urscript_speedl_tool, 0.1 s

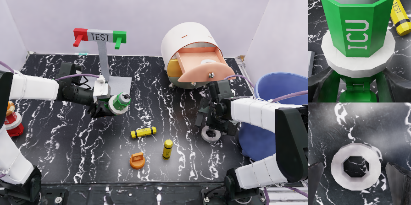R 264 673 525, 15 83 53, 96 0 -28, 86. L -117 618 556, 90 41 14, 1 29 -96, 46. Camera 708, 4 72 69, 100 -6 0

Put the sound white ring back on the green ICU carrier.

speedl(in_tool([0.005, -0.001, -0.004, 0.00, 0.00, 0.00]), a=5) # right
rq_move(4) # right
speedl(in_tool([0.000, 0.000, 0.000, 0.00, 0.00, 0.00]), a=5) # left
rq_move(153) # left
